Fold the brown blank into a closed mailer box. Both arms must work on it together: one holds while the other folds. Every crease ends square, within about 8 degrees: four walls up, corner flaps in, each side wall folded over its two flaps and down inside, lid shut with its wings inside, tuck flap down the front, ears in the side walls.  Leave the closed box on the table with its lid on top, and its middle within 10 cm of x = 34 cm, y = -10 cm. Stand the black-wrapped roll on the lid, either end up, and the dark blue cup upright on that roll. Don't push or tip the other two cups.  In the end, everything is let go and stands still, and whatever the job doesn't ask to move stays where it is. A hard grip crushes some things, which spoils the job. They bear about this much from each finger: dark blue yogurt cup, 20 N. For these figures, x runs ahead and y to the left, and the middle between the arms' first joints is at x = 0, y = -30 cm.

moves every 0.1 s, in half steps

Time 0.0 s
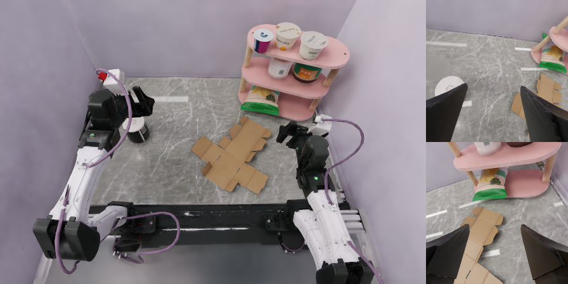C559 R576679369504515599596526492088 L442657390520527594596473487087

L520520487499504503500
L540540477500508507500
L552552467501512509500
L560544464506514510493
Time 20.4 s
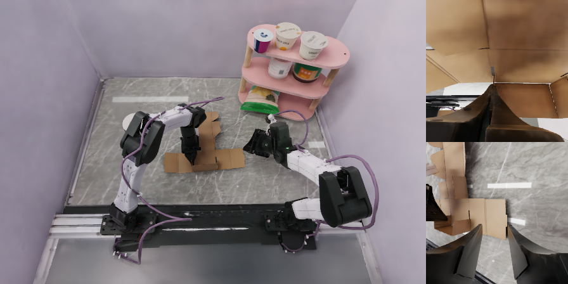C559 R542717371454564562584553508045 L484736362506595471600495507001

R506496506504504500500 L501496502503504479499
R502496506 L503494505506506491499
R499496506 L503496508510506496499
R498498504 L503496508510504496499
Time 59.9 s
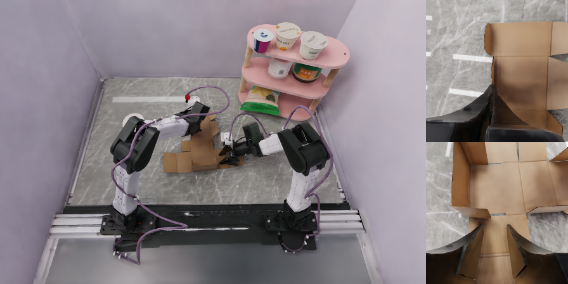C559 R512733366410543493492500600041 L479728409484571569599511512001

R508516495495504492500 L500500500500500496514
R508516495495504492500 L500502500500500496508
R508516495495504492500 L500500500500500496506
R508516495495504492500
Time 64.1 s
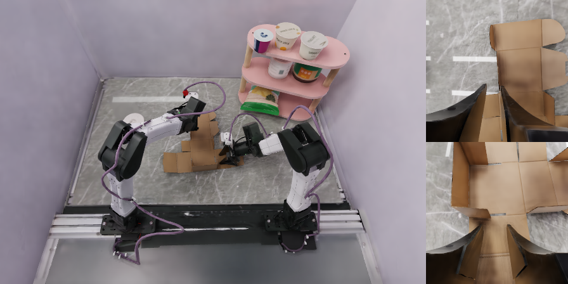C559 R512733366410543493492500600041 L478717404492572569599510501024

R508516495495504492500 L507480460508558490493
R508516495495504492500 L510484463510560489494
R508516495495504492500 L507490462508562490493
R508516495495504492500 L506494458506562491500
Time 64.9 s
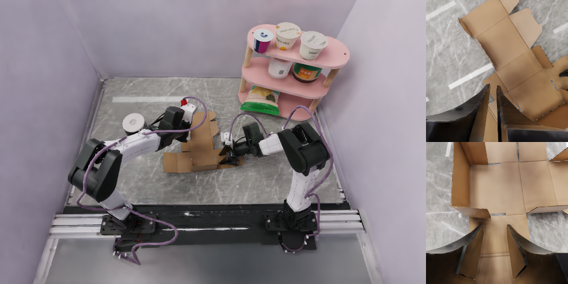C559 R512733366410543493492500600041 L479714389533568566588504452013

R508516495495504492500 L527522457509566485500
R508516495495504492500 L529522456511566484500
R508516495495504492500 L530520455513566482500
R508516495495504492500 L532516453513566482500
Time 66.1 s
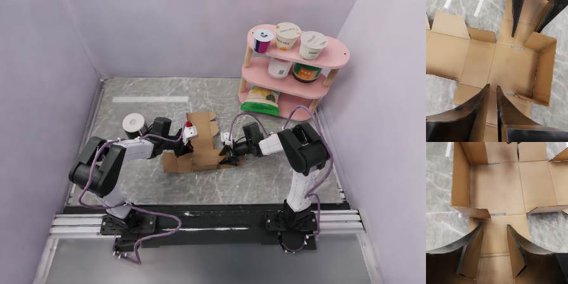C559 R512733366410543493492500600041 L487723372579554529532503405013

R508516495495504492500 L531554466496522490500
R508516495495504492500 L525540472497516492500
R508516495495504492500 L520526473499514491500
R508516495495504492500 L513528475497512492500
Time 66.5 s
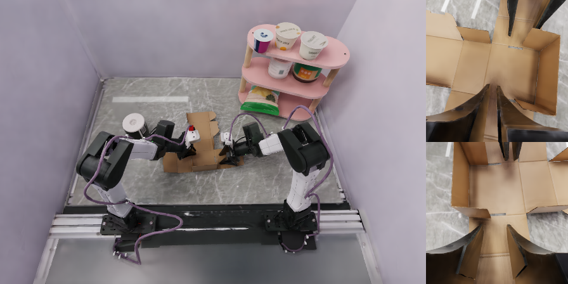C559 R512733366410543493492500600041 L489727371581553527529505404013

R508516495495504492500 L509538473494510494500
R508516495495504492500 L506538472492510495500
R508516495495504492500 L504540469491510494500
R508516495495504492500 L505536471492510495500
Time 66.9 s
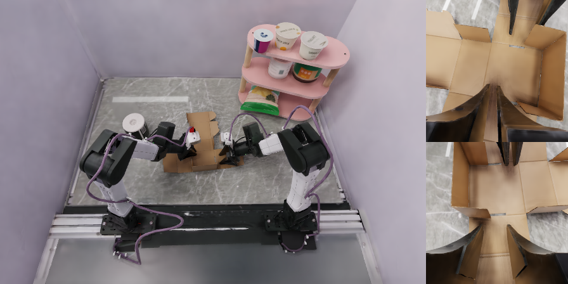C559 R512733366410543493492500600041 L490730372581552527528505404013

R508516495495504492500 L504538469492510495500
R508516495495504492500 L502534470492510495500
R508516495495504492500 L499534469492510495500
R508516495495504492500 L497534469492510495500
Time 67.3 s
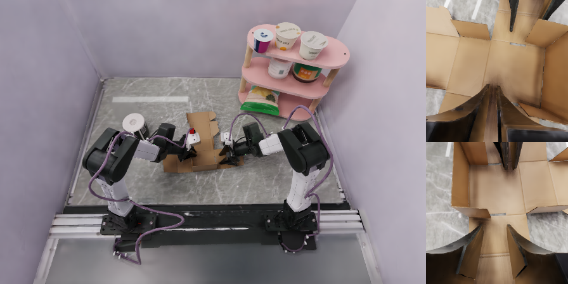C559 R512733366410543493492500600041 L490732372581552527528505404013

R508516495495504492500 L497534469492510495500
R508516495495504492500 L497530469491510494500
R508516495495504492500 L499524469491510494500
R508516495495504492500 L499522469492510495500
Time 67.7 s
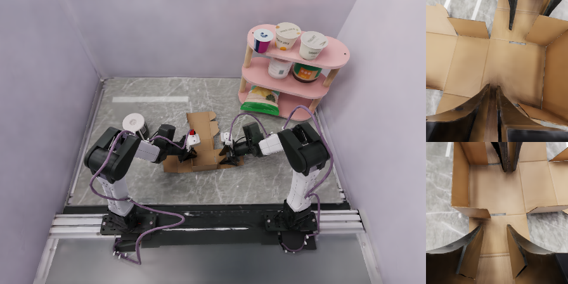C559 R512733366410543493492500600041 L490733371581552526528505404013

R508516495495504492500 L498522468492510495500
R508516495495504492500 L498522468491508496500
R508516495495504492500 L498522471491508496500
R508516495495504492500 L497522473489506498500
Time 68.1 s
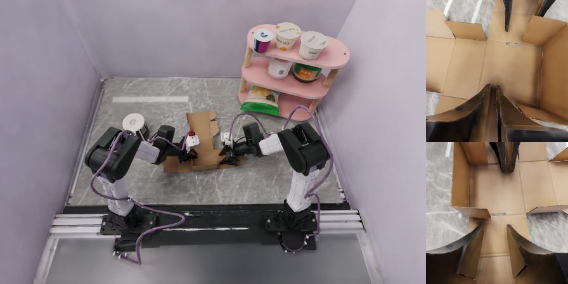C559 R512733366410543493492500600041 L490733370584549525525506403013

R508516495495504492500 L495522477488504500500
R508516495495504492500 L493520478488502503500
R508516495495504492500 L492520479487500506500
R508516495495504492500 L493520481488498508500
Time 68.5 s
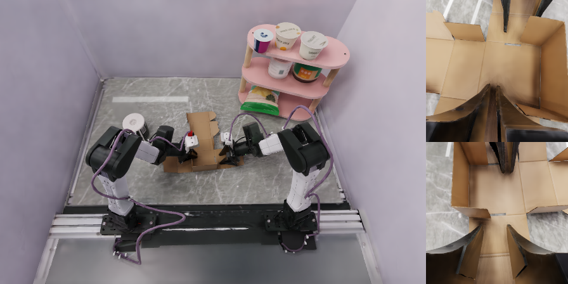C559 R512733366410543493492500600041 L490733370585547524524506403012

R508516495495504492500 L493520481488498508500
R508516495495504492500 L492518484490498506500
R508516495495504492500 L492518484490498506500
R508516495495504492500 L493518485490498506500
R508516495495504492500 L493518485490498506500
R508516495495504492500 L493518485490498506500
R508516495495504492500 L493518485490498506500
R508516495495504492500 L493516485490498506500
R508516495495504492500 L493518485490498506500
R508516495495504492500 L493516485490498506500
R508516495495504492500 L493518485490498506500
R508516495495504492500 L493518485490498506500
R508516495495504492500 L493516485490498506500
R508516495495504492500 L493518485490498506500
R508516495495504492500 L493518485490498506500
R508516495495504492500 L493518485490498506500
R508496495495504492500 L493516485490498506500
R508476495495504492500 L493518485490498506500
R508466495495504492500 L493518485490498506500
R505458497497502495500 L493518485490498506500
R499450506498508501500 L493516485490498506500
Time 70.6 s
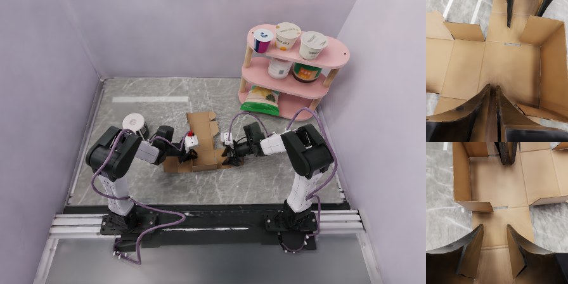C559 R515733365414550494496504600041 L490733370585547524524506403012

R494444513499514506500 L493518485490498506500
R495428525496528509500 L493518485490498506500
R494414532496540512500 L493518485490498506500
R494400542498548515500 L493516485490498506500
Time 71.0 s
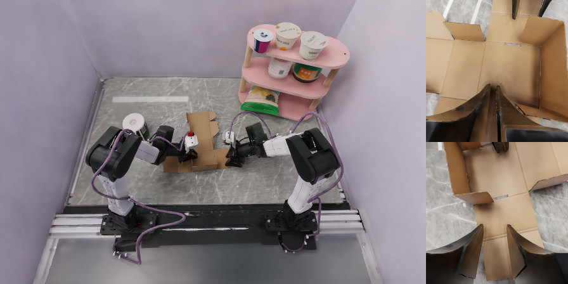C559 R519732364417556503511511599041 L490733370585547524524506403012

R487386554505550518500 L493516485490498506500
R484380560507552519500 L493518485490498506500
R484380560506554520500 L493518485490498506500
R483382556506554520500 L493518485490498506500
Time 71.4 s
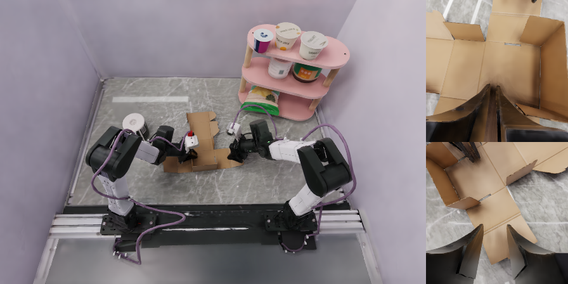C559 R522724369423558524538513591041 L490733370585547524524506403012

R486384552506554520500 L493518485490498506500
R475396557505552518505 L493516485490498506500
R464406563504550517505 L493518485490498506500
R449420580502550515505 L493518485490498506500
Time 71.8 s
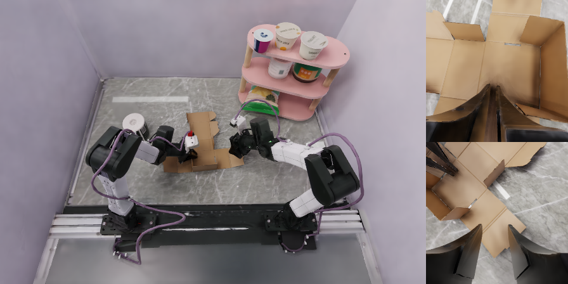C559 R524719373434562542563514577045 L490733370585547524524506403012

R437424598504552514500 L493518485490498506500
R430434606506552513500 L493518485490498506500
R429440605505554511500 L493518485490498506500
R431440604506554513500 L493518485490498506500
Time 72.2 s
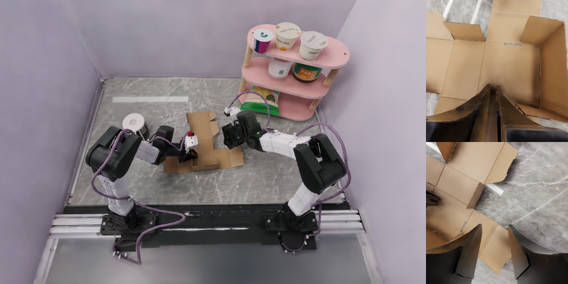C559 R520720384451569554581512557046 L490733370585547524524506403012

R430436606506554513500 L493518485490498506500
R432436601507552515500 L493518485490498506500
R434438590508546516500 L493518485490498506500
R439438575509540518500 L493516485490498506500
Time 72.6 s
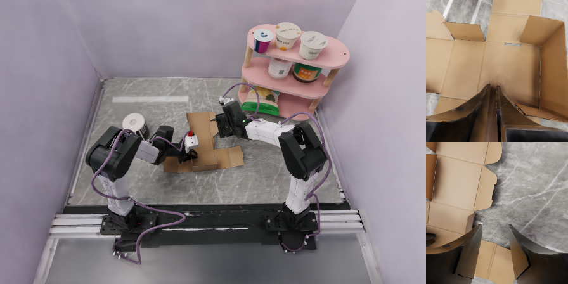C559 R516721396470573561593508535046 L490733370585547524524506403012

R445438554510526520500 L493518485490498506500
R443436548513520520500 L493518485490498506500
R441434545513516520500 L493516485492498505500
R436434548514514522500 L493516485490498506500
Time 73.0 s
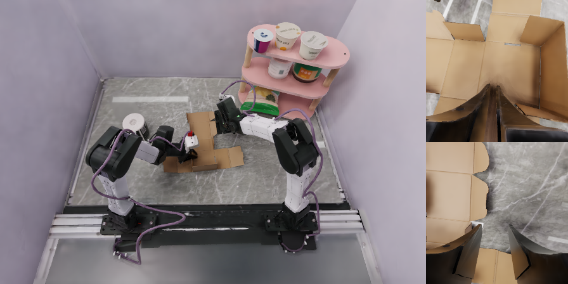C559 R516722400481576562597506523046 L490733370585547524524506403012

R433434548515512524500 L493518485490498506500
R435434544515512524500 L493518485490498506500
R435436544515512524500 L493516485490498506500
R433434543515510524500 L493516485492498505500
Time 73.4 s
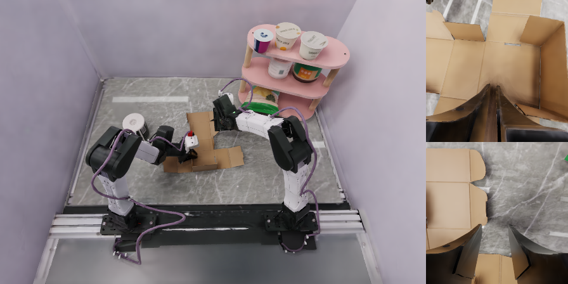C559 R515723403487577563599504515046 L490733370585547524524506403012

R433434540517508523500 L493518485490498506500
R436434534518504524500 L493518485490498506500
R440434529518502524500 L493516485490498506500
R439432527518498524500 L493516485490498506500
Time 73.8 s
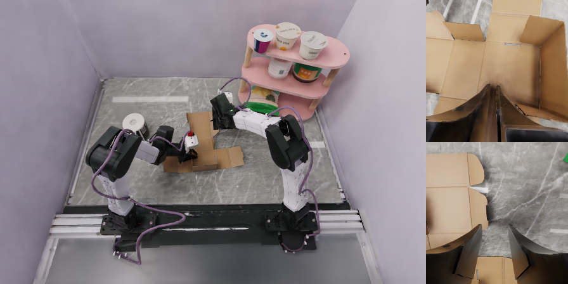C559 R514723404490577563599503512046 L490733370585547524524506403012

R437432528519498526500 L493518485490498506500
R436430529519498526500 L493518485490498506500
R442436528518496524500 L493518485490498506500
R455450522516496521500 L493518485490498506500
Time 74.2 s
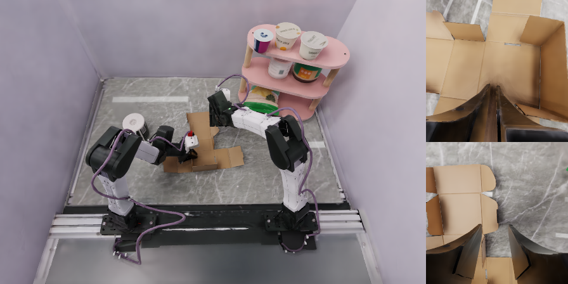C559 R509718407486574566599508512046 L490733370585547524524506403012

R474468514510498515500 L493518485490498506500
R488480508506498510500 L493518485490498506500
R495484503503498505500 L493518485490498506500
R498486501 L493518485490498506500
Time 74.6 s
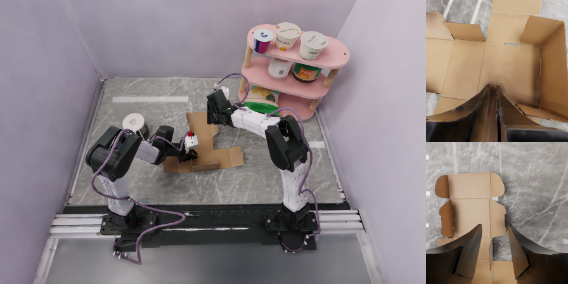C559 R506716408482571568598513513046 L490733370585547524524506403012

R503488498 L493518485490498506500
R504490500 L493518485490498506500
R506492498 L493518485490498506500
R506500498 L493518485490498506500
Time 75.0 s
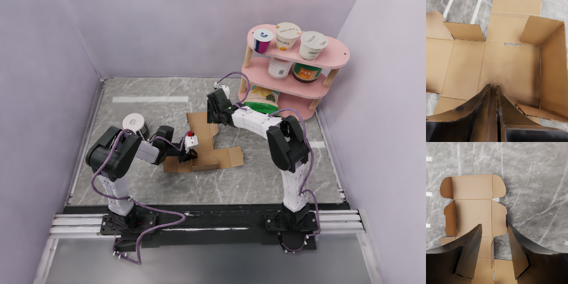C559 R506714408480570569598514513046 L490733370585547524524506403012

R506506498 L493518485490498506500
R506508498 L493518485490498506500
R506508498 L493518485490498506500
R506508498 L493518485490498506500
R506508498 L493516485490498506500
R505508497 L493518485490498506500
R502508496 L493516485490498506500
R502508496 L493518485490498506500
R501520523497500507510 L493518485490498506500
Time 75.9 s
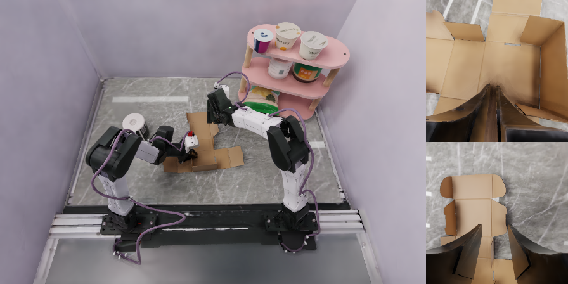C559 R506714408481570569598514514047 L490733370585547524524506403012

R498532553496500517510 L493516485492498505500
R493538566497498521507 L493516485490498506500
R489548587497498525507 L493518485490498506500
R482550590498496530507 L493518485490498506500
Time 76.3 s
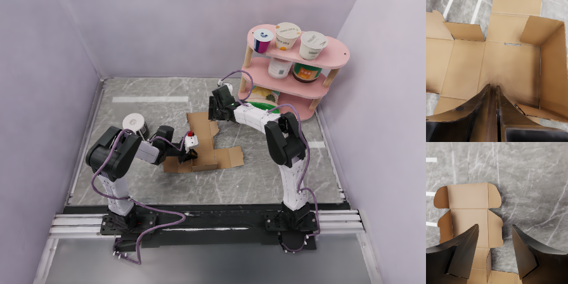C559 R508719416476571567597521512059 L490733370585547524524506403012

R472538582501494531505 L493518485490498506500
R470526564503494527500 L493516485492498505500
R472516546501496521500 L493516485492498505500
R474520531502498515500 L493518485490498506500
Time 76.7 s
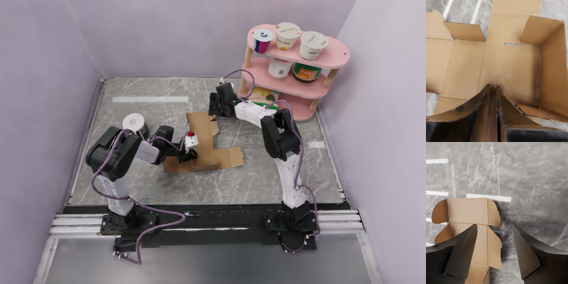C559 R507723424469569566595529514062 L490733370585547524524506403012

R477532524503498512500 L493518485490498506500
R482554516502500511500 L493516485490498506500
R486568511501500509500 L493518485490498506500
R490564506499502506500 L493518485490498506500
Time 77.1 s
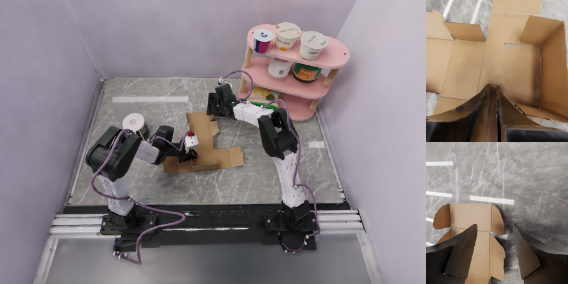C559 R505727426466567567594531516062 L490733370585547524524506403012

R492554503499502506500 L493518485490498506500
R492540503499502506500 L493518485490498506500
R488528503500502504485 L493516485490498506500
R481526500498502501485 L493518485490498506500
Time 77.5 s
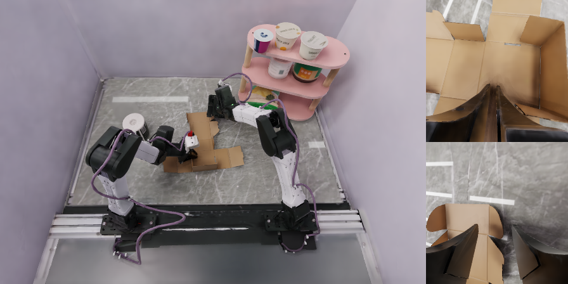C559 R504729427466566567594532516053 L490733370585547524524506403012

R477522498499502487479 L493518485490498506500
R476514499501504471490 L493516485492498505500
R470508498504502462480 L493518485490498506500
R471508495504500457486 L493518485490498506500
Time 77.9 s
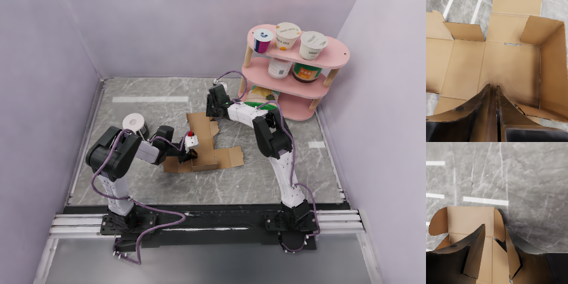C559 R500728427473568568596523516031 L490733370585547524524506403012

R485518491503502456490 L493518485490498506500
R500534496498504468487 L493518485490498506500
R511544498496506479488 L493516485492498505500
R515544498495504492490 L493518485490498506500
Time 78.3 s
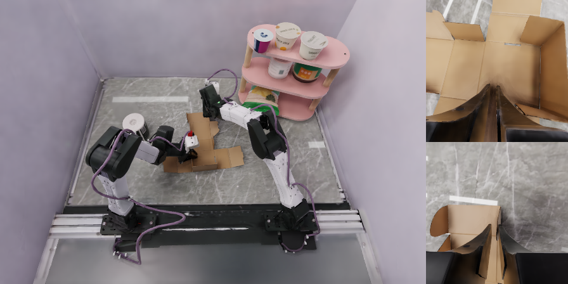C559 R498728426481570569598510517014 L490733370585547524524506403012

R511538502 L493518485490498506500
R508530505497502499487 L493518485490498506500
R504528502497502499487 L493518485490498506500
R504530502497502499493 L493516485490498506500
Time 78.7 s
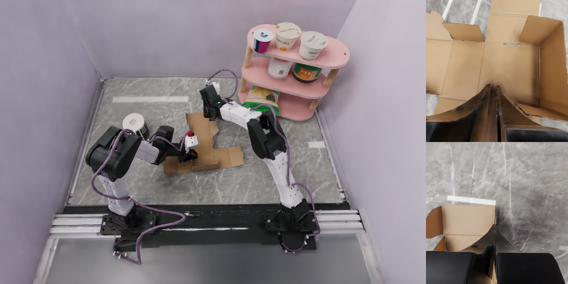C559 R499728426482570569598509516001 L490733370585547524524505403012

R497530499 L493516485492498505500
R497530499 L493518485492498505500
R497530499 L493518485492498505500
R497528499 L493516485492498505500
R497528499 L493516485492498505500
R497526499 L493516485492498505500
R497528499 L493518485492498505500
R497528499 L493518485492498505500
R497528499 L493516485492498505500
R497528499 L493516485492498505500
R497526499 L493518485492498505500
R497528499 L493518485490498506500
R497528499 L493518485492498505500
R497528499 L493516485492498505500
R497528499 L493516485492498505500
R497526499 L493518485492498505500
R497528499 L493518485492498505500
R497528499 L493518485490498506500
R497526499 L493518485490498506500
R497526499 L493516485492498505500
R497522499499500498500 L493518485492498505500
R497516499 L493518485490498506500
R497510499501500494500 L493518485490498506500
R497506499500500493500 L493518485492498505500
R498504501502500492500 L493518485490498506500
R501500502501502490500 L493518485490498506500
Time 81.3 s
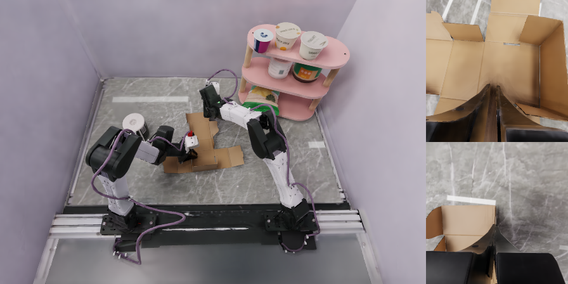C559 R499728426483570569598509516001 L490733370585547524524506403012

R501500502502502492500 L493518485490498506500
R501502502502502492500 L493518485492498505500
R501502502503502493514 L493518485492498505500
R501502502503502493508 L493518485490498506500
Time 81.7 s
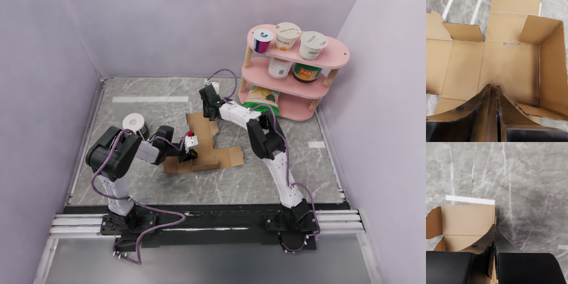C559 R499729426484571569598508516006 L490733370585547524524506403012

R501500502503502493507 L493516485490498506500
R499488503 L493518485490498506500
R496472505 L493518485492498505500
R495470503 L493518485490498506500
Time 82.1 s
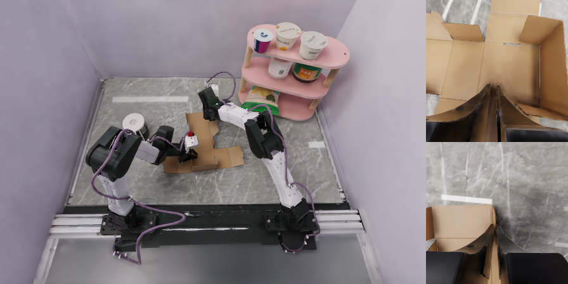C559 R499732426487571569599505515008 L490733370585547524524506403012

R497474502 L493518485490498506500
R498478501501498502516 L493516485490498506500
R498480501501498502516 L491518487490498506500
R498480501502498503512 L493518485492498505500
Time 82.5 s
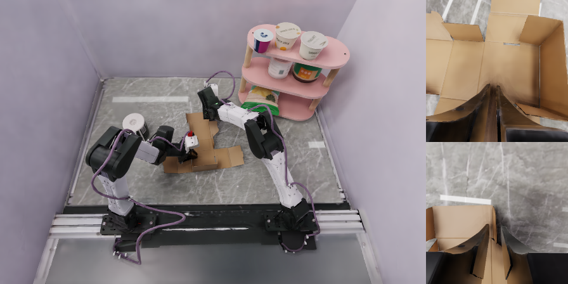C559 R499731426487571569599504515023 L490733370585547524524506403012

R498482501 L493516485492498505500
R498484501 L493516485490498506500
R498486501 L493518485490498506500
R499494498 L493518485490498506500
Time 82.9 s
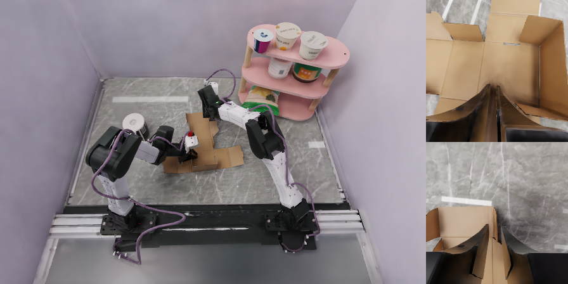C559 R499728427486570570599504515023 L490733370585547524524506403012

R501504497 L493518485492498505500
R501510497 L493516485492498505500
R501512497 L493516485492498505500
R502512499 L493518485490498506500
